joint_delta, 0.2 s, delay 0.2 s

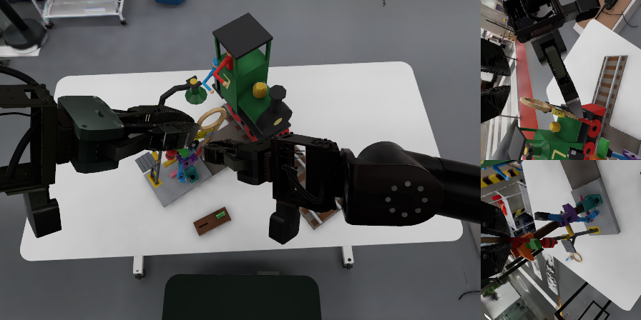R joints -81 -54 85 -130 53 -13 36, 421 59 304, 44 70 -56, -49 71 51, 8. L joints -118 73 -84 -128 -39 -50 -22, 383 65 464, 41 -70 -59, 72 64 -26, 14. Camera 161 -12 856, 39 1 -92, 0 -100 -1

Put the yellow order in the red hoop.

R508557475544524504523492 L534510498560418550589501
